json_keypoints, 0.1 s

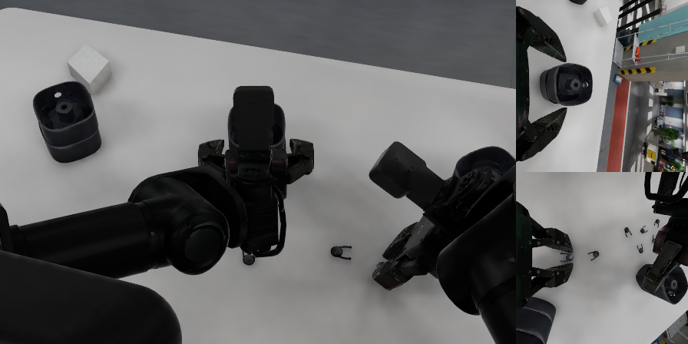R 502 -199 13, 13 39 -91, 94 -33 0, 26. L 641 12 49, 80 18 -57, 23 -97 2, 95. Camera -13 -144 951, 55 13 -83, 23 -97 0
{"right": {"points": [486.1, -245.8, 122.4, 480.2, -191.6, 13.1, 524.1, -206.8, 13.0]}, "left": {"points": [545.4, -9.6, 117.8, 654.8, -43.9, 50.4, 628.1, 67.8, 48.2]}}

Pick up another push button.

{"right": {"points": [486.2, -245.4, 119.8, 479.6, -191.5, 10.2, 524.0, -206.9, 10.0]}, "left": {"points": [545.8, -9.2, 118.1, 655.2, -43.5, 50.6, 628.6, 68.1, 48.4]}}
